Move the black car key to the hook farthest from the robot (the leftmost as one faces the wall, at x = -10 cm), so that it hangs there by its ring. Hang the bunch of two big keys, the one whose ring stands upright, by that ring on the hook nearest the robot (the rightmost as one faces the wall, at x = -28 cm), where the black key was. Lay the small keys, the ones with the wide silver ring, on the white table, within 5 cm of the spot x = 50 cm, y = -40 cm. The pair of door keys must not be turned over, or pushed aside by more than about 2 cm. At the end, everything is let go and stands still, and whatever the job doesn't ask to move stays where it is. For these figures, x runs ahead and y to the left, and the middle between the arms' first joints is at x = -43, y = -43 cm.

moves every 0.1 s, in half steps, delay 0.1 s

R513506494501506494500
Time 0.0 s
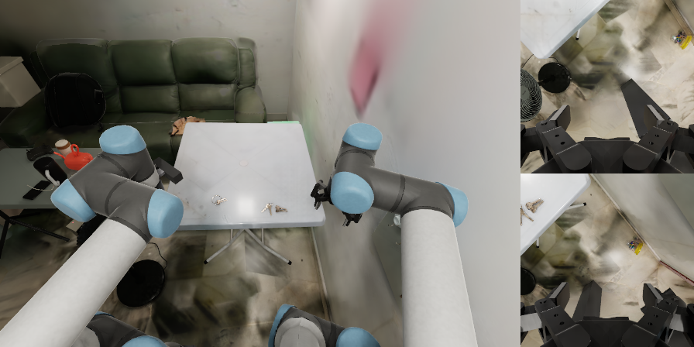C547 R553656351498600498577500436085 L429655347500600501579501438085

R547524476503522482500
R593548448507546463500
R631566418514568448500
R650572393518584436500
R649570373523592431500
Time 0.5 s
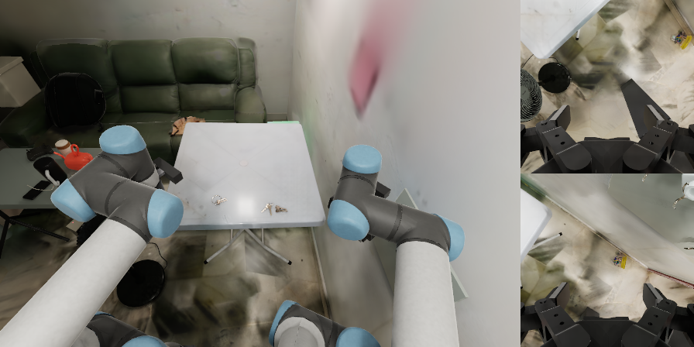C547 R571664341522597501553489416085 L429655347500600501579501438085

R631562361527594432500
R604550362528584436500
R572538383523568449500
R541524420514544466500
R517512462507520485500
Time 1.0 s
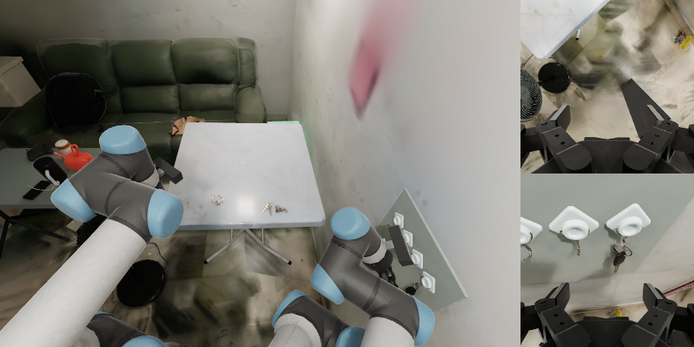C547 R596676313563577490487498401085 L429655347500600501579501438085

R504506489501506496500
R498504498
R498506498
R498504500
hold
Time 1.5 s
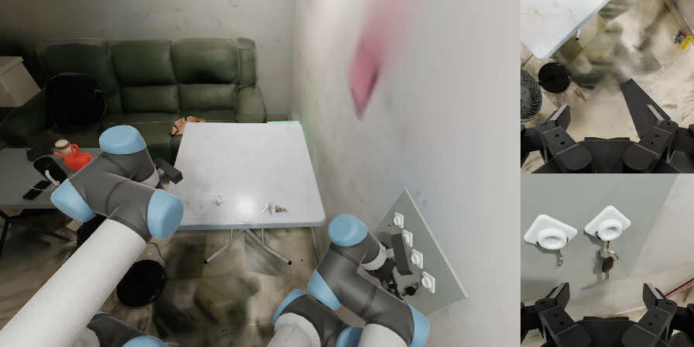C547 R597676310566574487481500402085 L429655347500600501579501438085

hold
hold
hold
R509508498500500500460
R519516495500500500460
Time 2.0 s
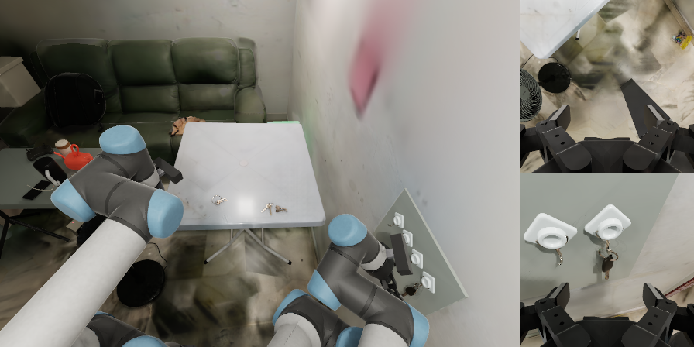C547 R597677310566574487481500402084 L429655347500600501579501438085

R521516496500500500460
R521516498500500500462
R521516498500500500477
R519516497500500500487
R517516497
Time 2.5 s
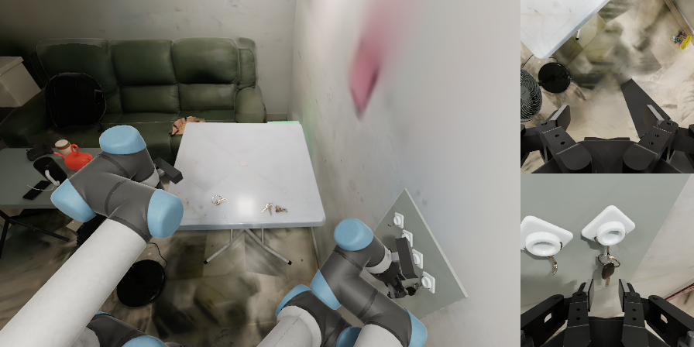C547 R602680309566574487481500402030 L429655347500600501579501438085

R517518497
R521522496
R519522495
R515518497
R511516498
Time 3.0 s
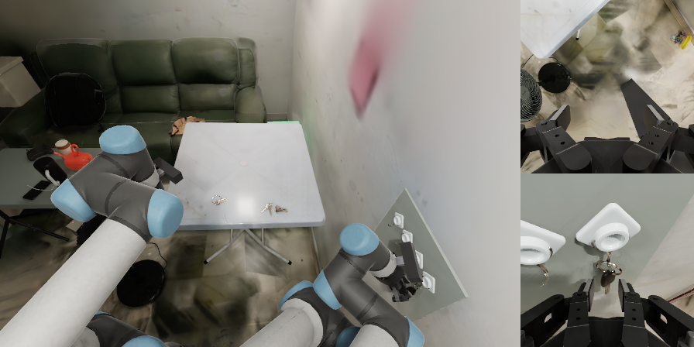C547 R606684309566574487481500402030 L429655347500600501579501438085

R506508499
R502504500
R500500500500500500470
R500500500500500500470
R502498500500500500472
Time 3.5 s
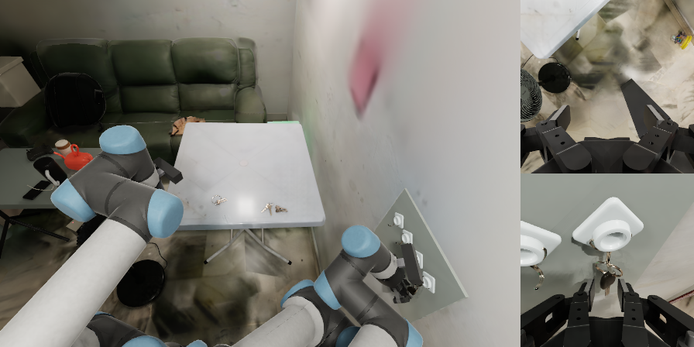C547 R607686308566574487481500402021 L429655347500600501579501438085

R502498500500500500487
R502498500500500500490
R500498500500500500490
R500498500500500500490
hold
hold
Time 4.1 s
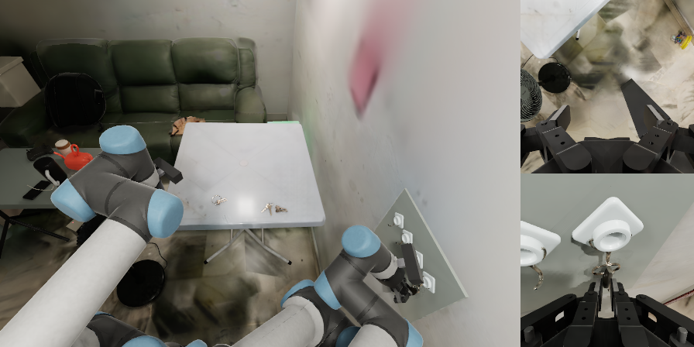C547 R607686308566574487481500402011 L429655347500600501579501438085

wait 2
R500492502
R498484502
R492478501
R486474499502500498491
R480472500502500498492
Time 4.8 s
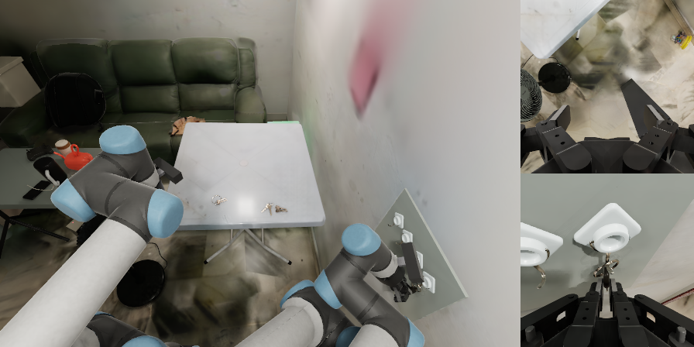C547 R606684308565575487481499402008 L429655347500600501579501438085

R478468500502500498493
R467460500500500500493
R460450499
R451444499
R453444500
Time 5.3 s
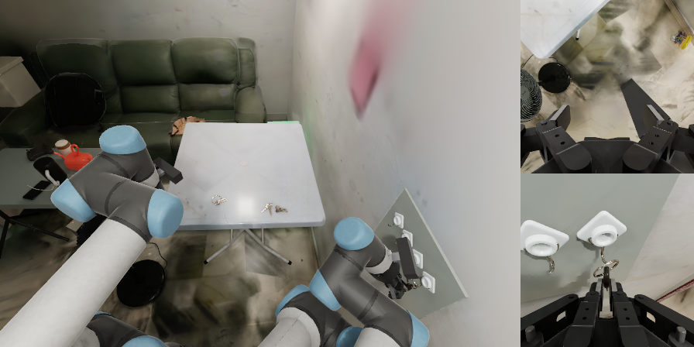C547 R597675308565575487481499402008 L429655347500600501579501438085

R469464501
R487482502
hold
hold
hold
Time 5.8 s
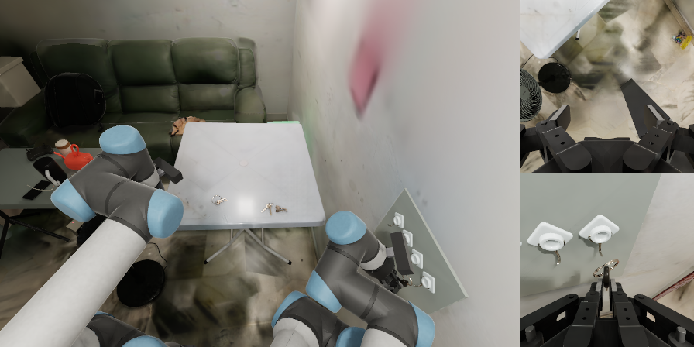C547 R594671308565575487481500402008 L429655347500600501579501438085

hold
R503496505
R506492521
R512488545
R515486572
R518490593
R516498613
R512512626
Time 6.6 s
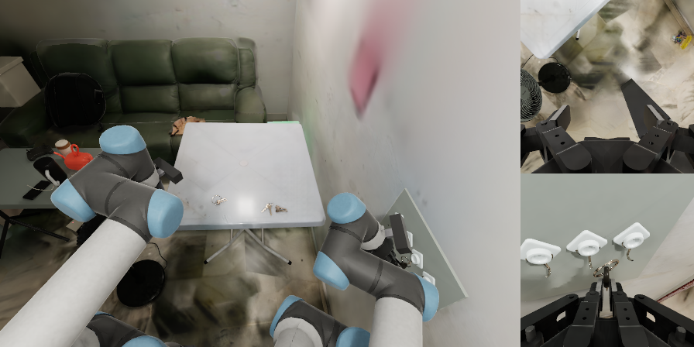C547 R596668321565575487481500402008 L429655347500600501579501438085

R507524631
R499534626
R494538611
R490538588
R492528555
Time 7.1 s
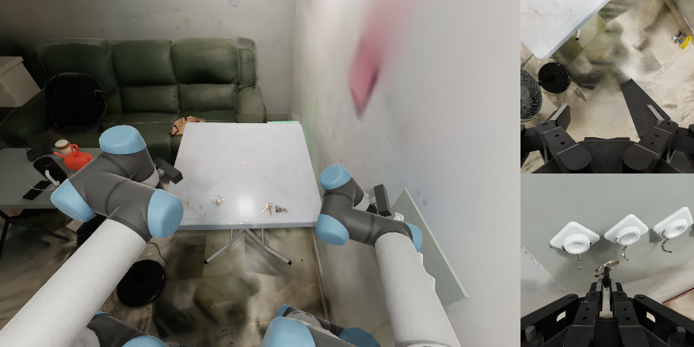C547 R597674349565575487481500402008 L429655347500600501579501438085

R497514526
R501502506
hold
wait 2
R508504501
R516506501
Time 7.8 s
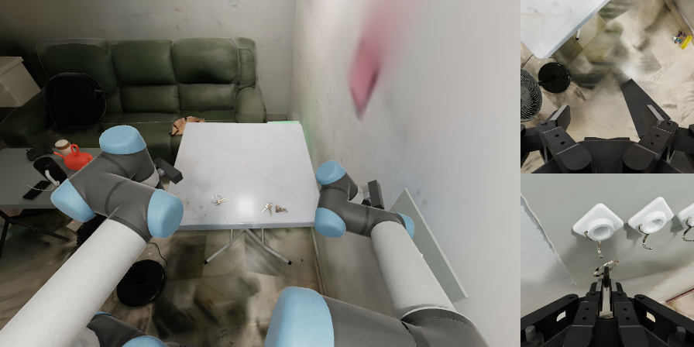C547 R596677354565575487481500402008 L429655347500600501579501438085

R514508501
R512508500
R512510500
R514510499
R513512498
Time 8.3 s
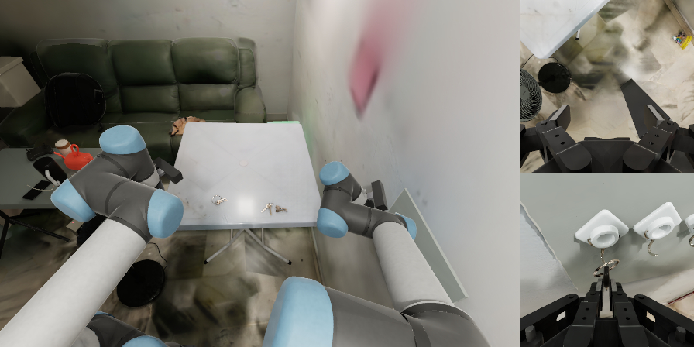C547 R600677354566574488481500402008 L429655347500600501579501438085

R511514498
R510514500
R508510499
R506510499
R505510497
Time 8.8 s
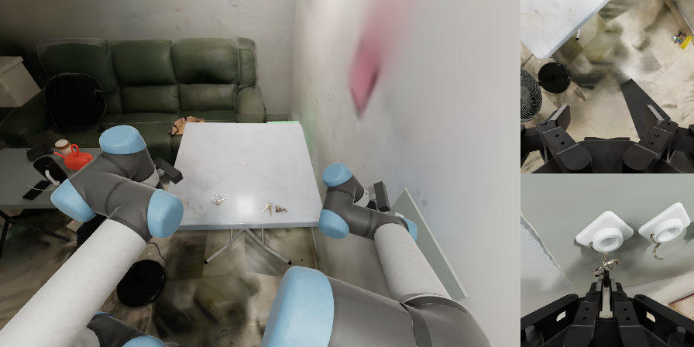C547 R602679354566574488481500402008 L429655347500600501579501438085

R505512497
R505510497
R505510497
R505510497
R502510498
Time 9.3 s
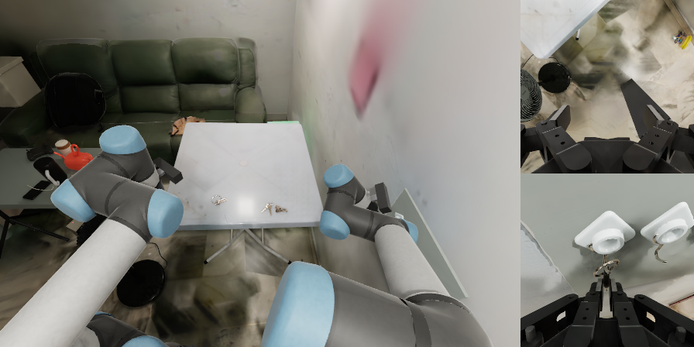C547 R603680354566574488481500402008 L429655347500600501579501438085

R502510498
R502510498
R502510498
R500510498
R500508498
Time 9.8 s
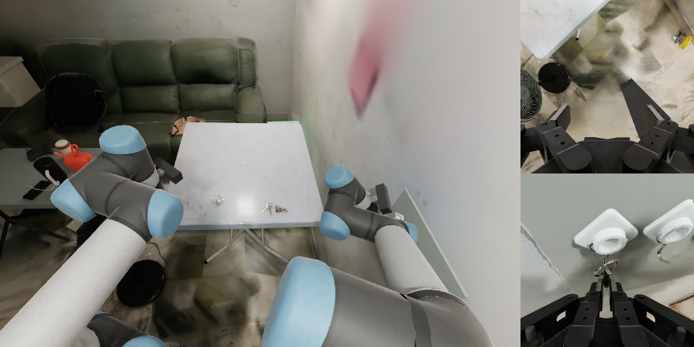C547 R604681354566574488481500402008 L429655347500600501579501438085

R501510496
R500510498
R500512498
R500510498
R500508498
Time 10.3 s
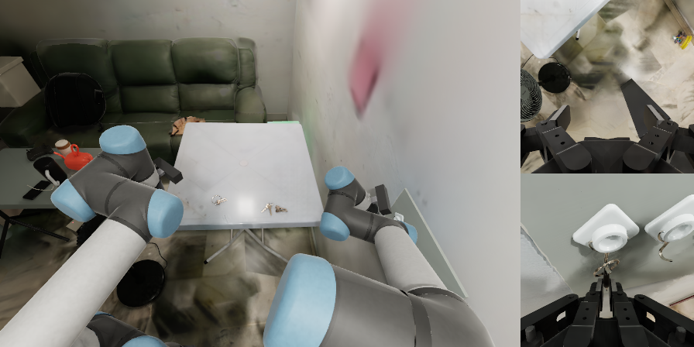C547 R604682354566574487481500402008 L429655347500600501579501438085

R498506498
R498506498
R498506498
R500504498
hold
R500502500500500500520
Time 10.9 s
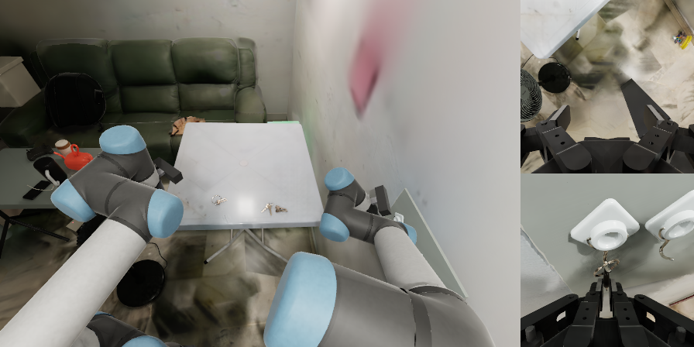C547 R604683354565575487481500402008 L429655347500600501579501438085

R500500500500500500520
R500500500500500500520
R500500500500500500510
hold
hold
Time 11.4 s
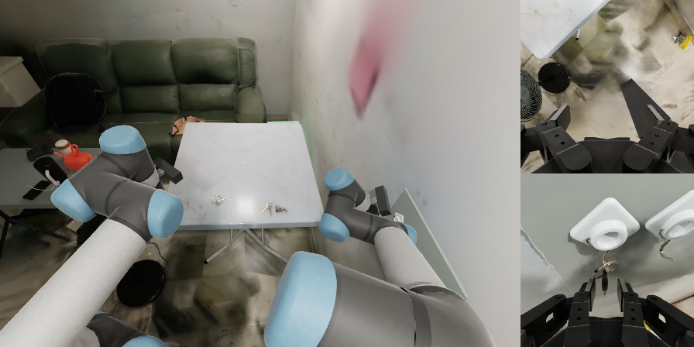C547 R604683354565575487481500402028 L429655347500600501579501438085

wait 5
R489488502
R477476504
R466462506500500500507
R464456508500500498507
R455444510500500498532
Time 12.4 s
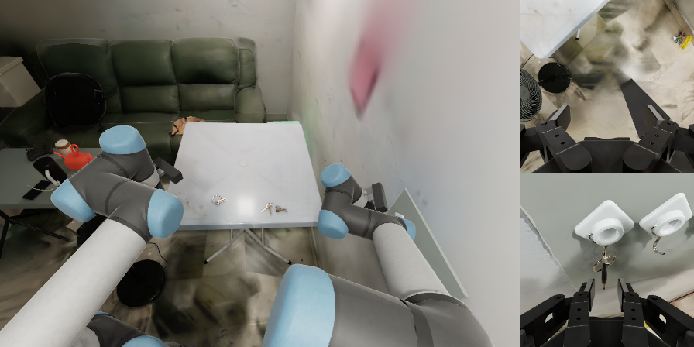C547 R600680355565575487481499402032 L429655347500600501579501438085

R447434513502500498526
R464452510502500500524
R485476503502500500512
R500496500
R500496500
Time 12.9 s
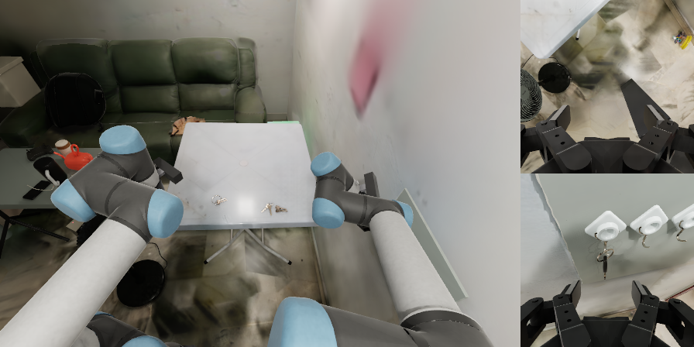C547 R592671356565575487481500402060 L429655347500600501579501438085

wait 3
R491498506500484500500
R480500511500466502500
R471502515500456502500
R470504517500458502500
R477502512500470502500
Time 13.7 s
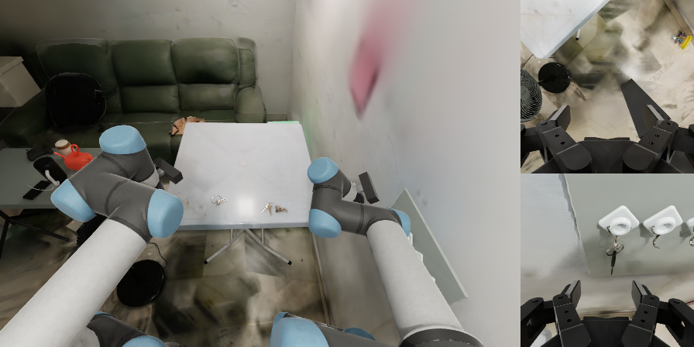C547 R588671359566575502503500400060 L429655347500600501579501438085

R477504512500472502500
R475504514500472502500
R473508515500470502500
R473506515500472502500
R473508515500472502500
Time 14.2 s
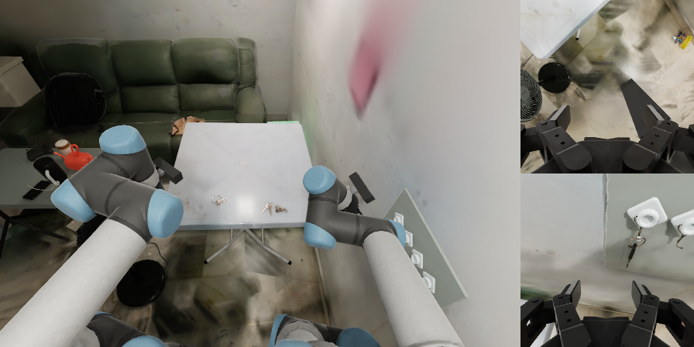C547 R584671362563576515523500403060 L429655347500600501579501438085

R470508517500470502500
R480506511500480502500
R480506511500480502500
R479508513498480502500
R472510519498472502500
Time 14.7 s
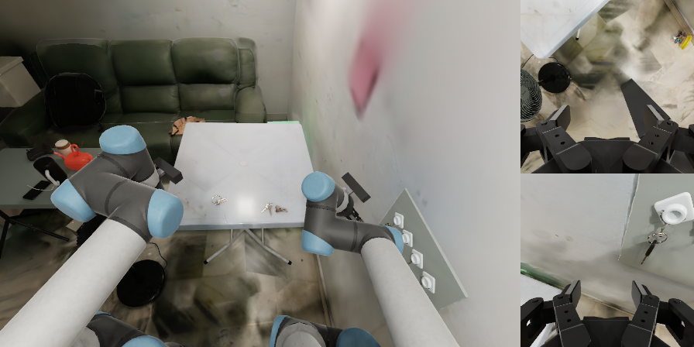C547 R579672365558577526540500408060 L429655347500600501579501438085

R477508514500478500500
R477510514500478500500
R477512516500480502500
R472512519498476502500
R474512518498478502500
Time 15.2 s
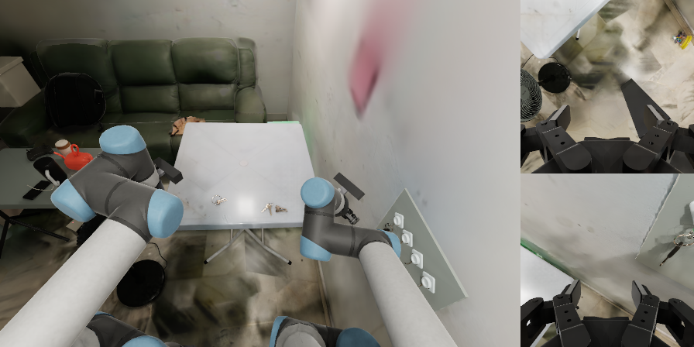C547 R573674369552577536556501417060 L429655347500600501579501438085

R476514518498478500500
R476516518498478502500
R474518520498476502500
R474516520498476502500
R483512513498486500500
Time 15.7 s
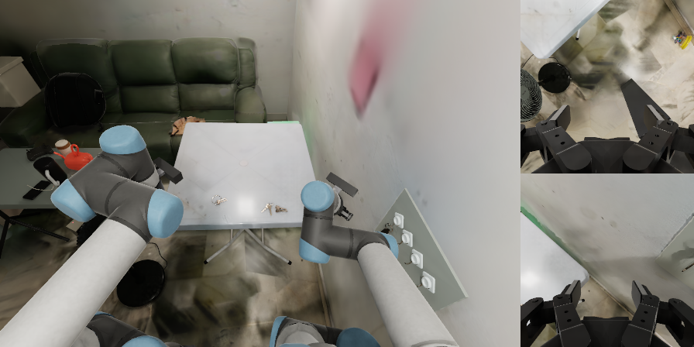C547 R567676374543578545571500430060 L429655347500600501579501438085

R484514511498486500500
R481516515498484502500
R476518520498478502500
R476516520498478502500
R483514515498484500500
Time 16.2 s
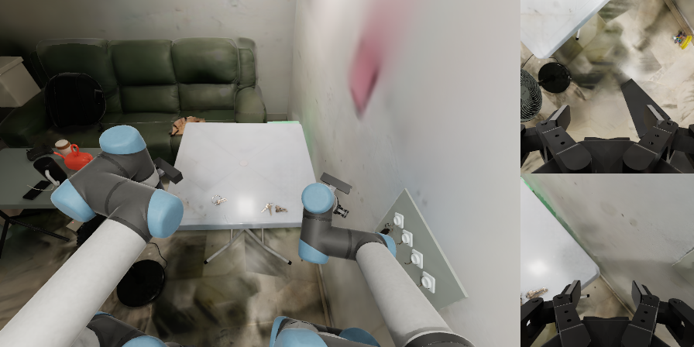C547 R563679378537579549580500440060 L429655347500600501579501438085

R483514515498484500500
R483516517498484500500
R478518520498480502500
R478520520498480502500
R483516517500484502500
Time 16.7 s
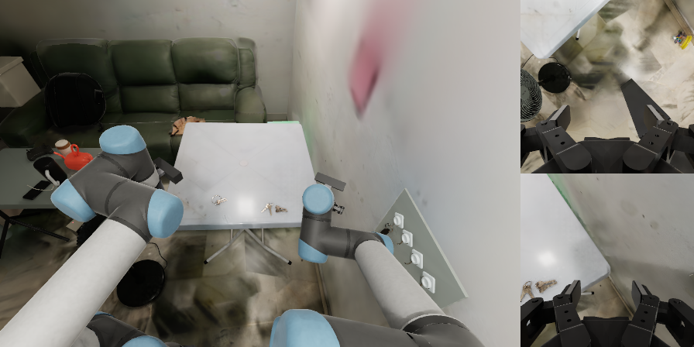C547 R559681381530579553587500450060 L429655347500600501579501438085

R483516517500484500500
R483518517498484500500
R480522521498480500500
R478522520498480502500
R480518519498482502500
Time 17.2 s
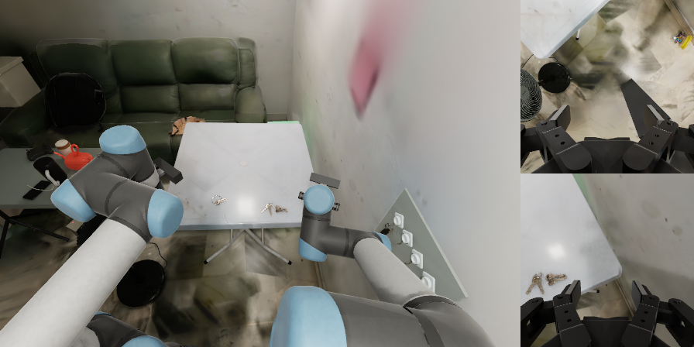C547 R555684386523580556593500463060 L429655347500600501579501438085

R483518517498482502500
R484518519498482500500
R482520521498480500500
R482520523498482500500
R482516519500484500500
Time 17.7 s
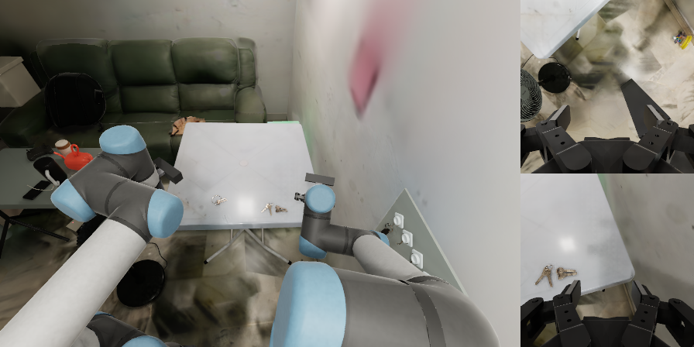C547 R550688390513581558598500479060 L429655347500600501579501438085

R484518519500484500500
R484518519498482500500
R482522521498480502500
R482520523498480502500
R484520519498482500500
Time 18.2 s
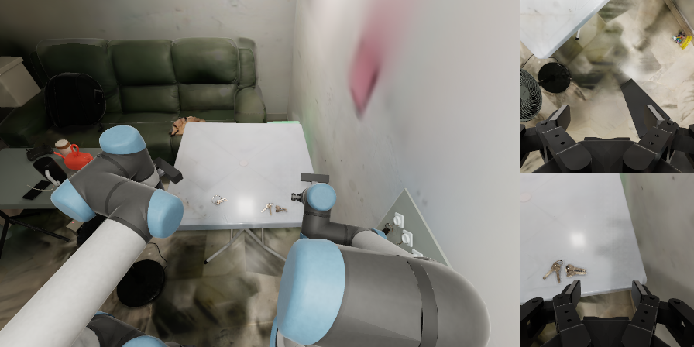C547 R546692395504581559600500492060 L429655347500600501579501438085

R486520520498482500500
R486520520498482500500
R484522521498480500500
R484522521498480500500
R487520518500484500500
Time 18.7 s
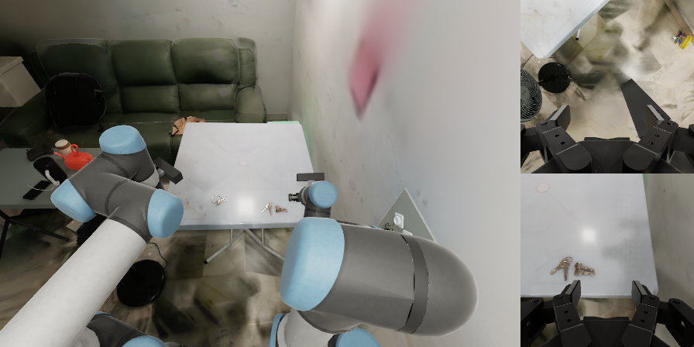C547 R543696399496582557600500507060 L429655347500600501579501438085

R487520518500484500500
R487522518500482500500
R484524521498478500500
R486524522498478500500
R489518516498484500500
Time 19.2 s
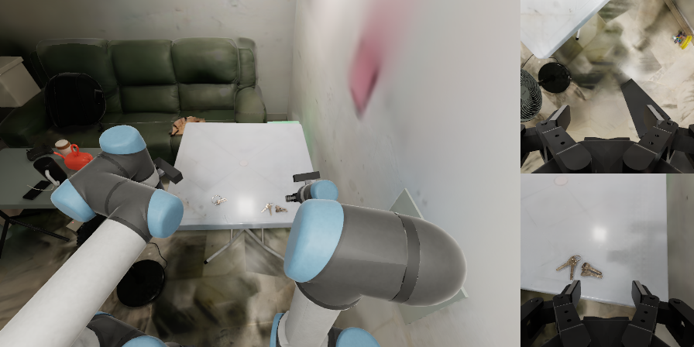C547 R539700404488582556598500522060 L429655347500600501579501438085

R489520514498484500500
R489522516498482500500
R486528520498478500500
R486528520498478500500
R490520512498486502500
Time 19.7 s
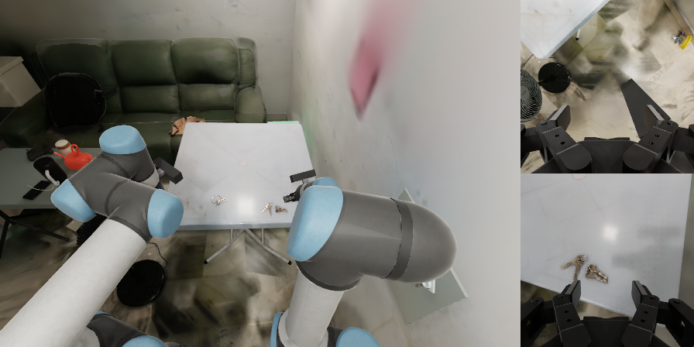C547 R537704407481582553594499535060 L429655347500600501579501438085

R492520513498484500500
R492522513498482500500
R489530518498476500500
R489528516498478500500
R489528516498478500500
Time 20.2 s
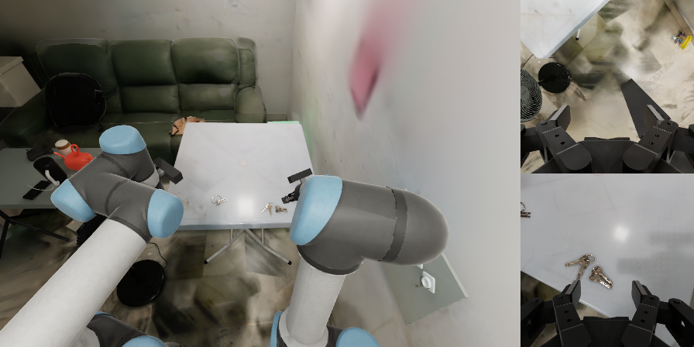C547 R534709411472583549587500550060 L429655347500600501579501438085

R489528514498476500500
R489532516496474499500
R492528513496478499500
R492528513498478500500
R490528510498476500500
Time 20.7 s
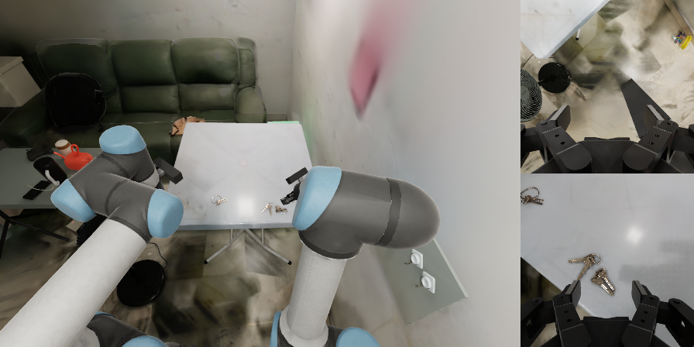C547 R532714414465584542577500563060 L429655347500600501579501438085

R489532514498472500500
R492524511498480500500
R492524509498478500500
R493526507498476498500
R492532511498470498500
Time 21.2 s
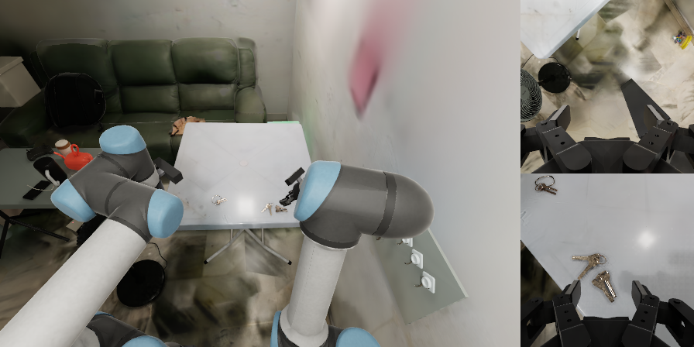C547 R530719416459584535564500576060 L429655347500600501579501438085

R494532509498470498500
R495528507498472500500
R495526505498474500500
R495522503498480500500
R497522504498480500500
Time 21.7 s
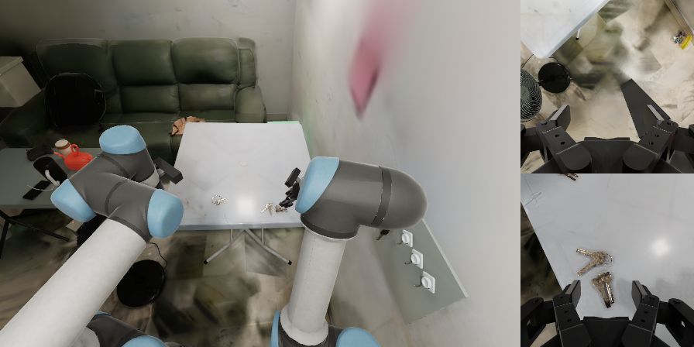C547 R528725418454585525546500589060 L429655347500600501579501438085

R496520501498480500500
R496520501498480500500
R496518501498482498500
R498516502498484500500
R498516502500484500500
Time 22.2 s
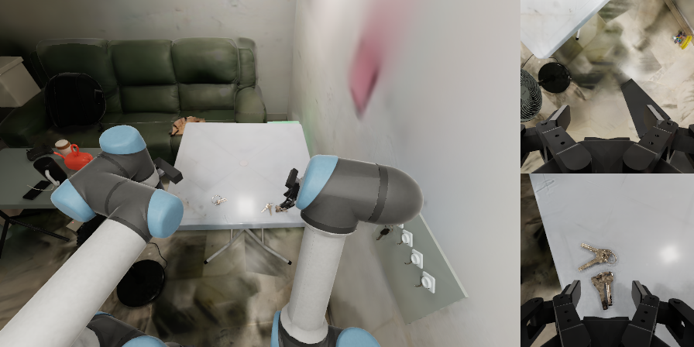C547 R528728419451586517533500594060 L429655347500600501579501438085

R498516500500484500500
R498514500500486498500
R498514500498486500500
R498512500498488500500
R498512500498488500500
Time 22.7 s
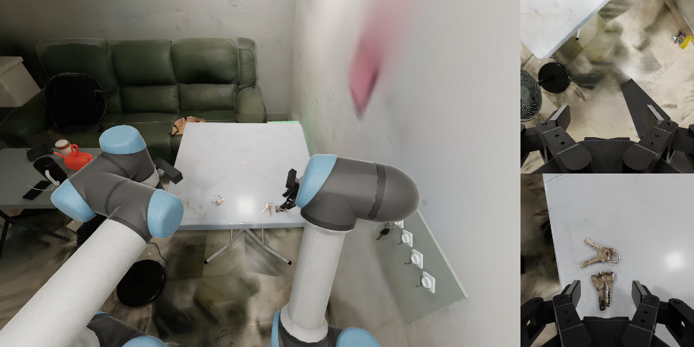C547 R528730420450586511521500598060 L429655347500600501579501438085

R498512498498490500500
R498512498498492500500
R498510498498492500500
R498510500500492500500
R496510499500490500500
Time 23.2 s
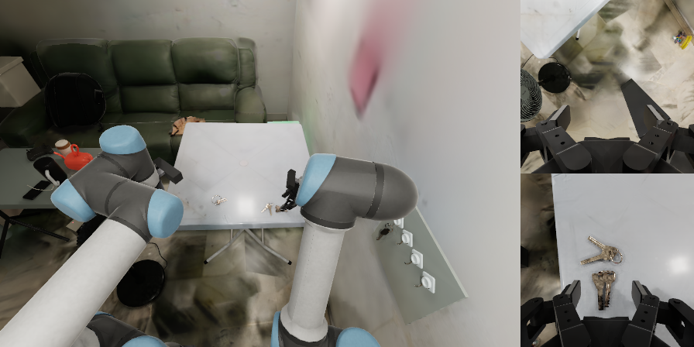C547 R528731420450586508515500599060 L429655347500600501579501438085

R496512497500488500500
R498510498498488498500
R498512498498488500500
R498510500498490500500
R498512498498490500500
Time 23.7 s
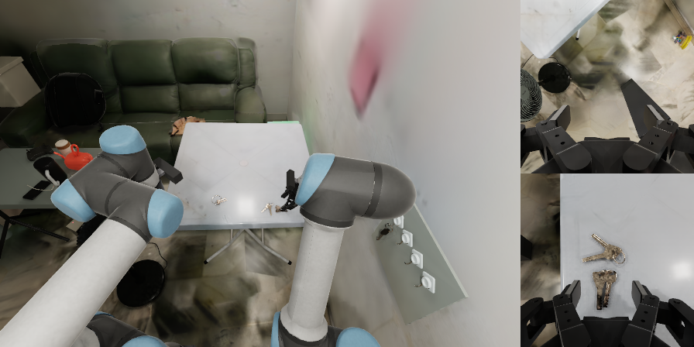C547 R528733420450586504507500600060 L429655347500600501579501438085

R498510498498490498500
R498510498500494500500
R498506500
R498506498
R498506498
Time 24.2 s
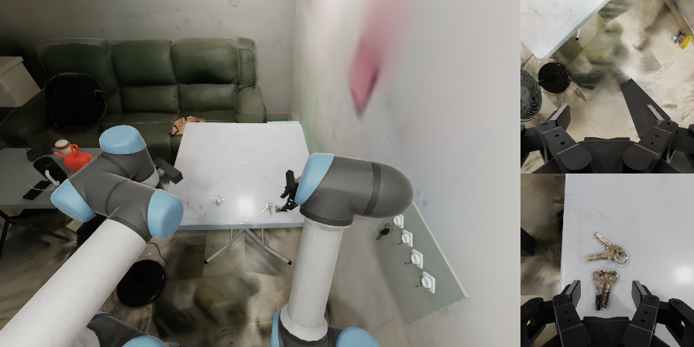C547 R527733420450587502502499600060 L429655347500600501579501438085

R498506498
R498504498
hold
hold
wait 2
R494506501499498504482
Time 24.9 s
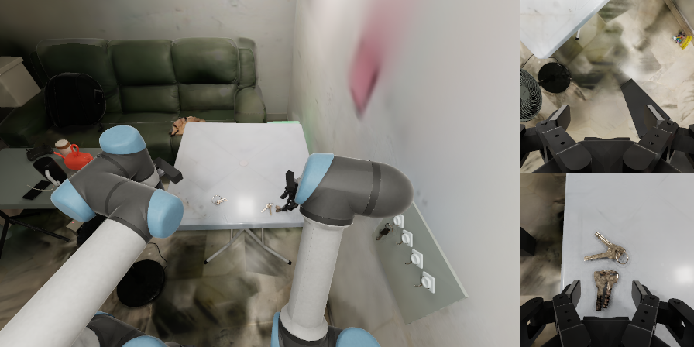C547 R527734419450586501502500600060 L429655347500600501579501438085

R487510502498498510482
R486512501500498512483
R487510502500498512490
R489508502500498510492
R491508502500498510493
